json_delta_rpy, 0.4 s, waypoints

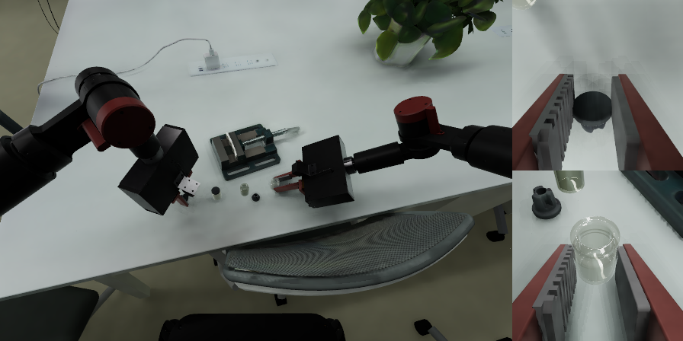R 519 -57 17, 4 81 -58, 100 -5 0, 19. L 473 157 36, -4 -13 -99, -93 37 -1, 18. Camera 249 14 533, 51 -2 -86, 0 -100 2

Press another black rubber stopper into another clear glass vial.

{"right": {"position": {"x": 0.0, "y": -0.2, "z": -0.1}, "rotation": {"roll": 0.0, "pitch": 0.0, "yaw": -0.1}, "grip": 0.22}, "left": {"position": {"x": 0.4, "y": -90.9, "z": 75.2}, "rotation": {"roll": -25.0, "pitch": 3.3, "yaw": 5.2}, "grip": 0.07}}
